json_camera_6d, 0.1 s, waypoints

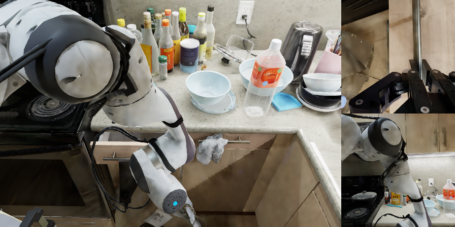R -126 172 901, -41 -13 90, 2 -99 -14, 13. Camera 655, 0 -73 -68
{"arm": {"position": [-0.126, 0.172, 0.901], "rotation": [-0.911, 0.042, -0.409, 0.016, -0.990, -0.138], "gripper": 0.013}}

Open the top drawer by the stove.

{"arm": {"position": [-0.127, 0.214, 0.859], "rotation": [-0.913, -0.042, -0.406, 0.013, -0.997, 0.075], "gripper": 0.000}}
